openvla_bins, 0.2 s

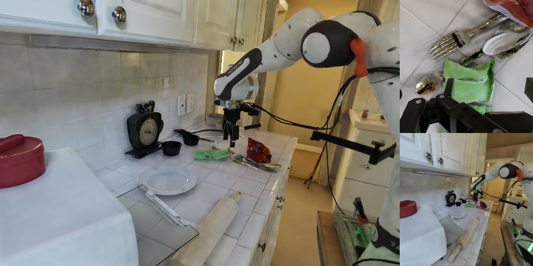R 131 48 1107, -5 94 33, 22 33 -92, 87. Camera 455, 6 -95 -31

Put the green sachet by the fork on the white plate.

126 128 133 128 128 128 254
